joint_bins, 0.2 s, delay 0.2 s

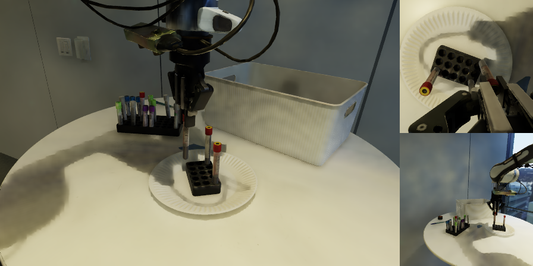R joints -4 -23 -14 -137 -5 114 20, 400 -141 132, -1 3 -100, 58 81 2, 15. Camera -57 -355 346, 83 34 -44, 39 -92 3

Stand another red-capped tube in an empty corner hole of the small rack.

128 128 128 128 127 129 129 0
